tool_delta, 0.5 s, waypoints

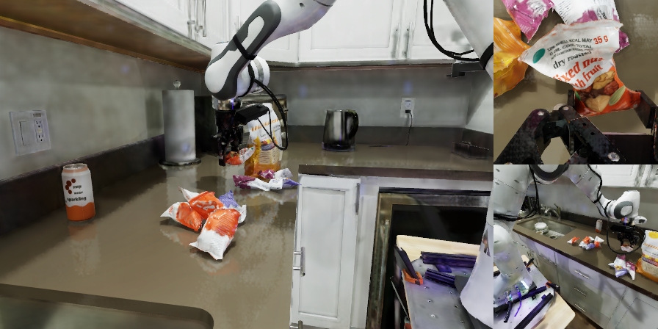R -57 197 948, 0 98 20, -52 17 -84, 66. Camera 282, 0 22 98, 100 0 0

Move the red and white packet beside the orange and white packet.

R615619455494490441460
